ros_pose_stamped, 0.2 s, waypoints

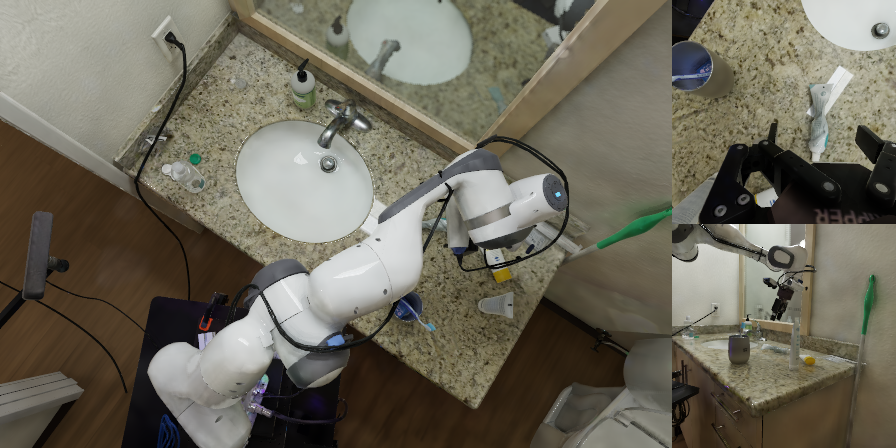R 448 -488 169, -5 34 -94, 99 13 0, 89. Camera 211 -250 1241, 19 3 -98, 14 -99 0
pose: {position: {x: 0.4477, y: -0.4879, z: 0.1694}, orientation: {x: -0.648, y: -0.741, z: -0.114, w: 0.131}}
gripper: {position: 0.0886}

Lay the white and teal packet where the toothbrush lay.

finished: true
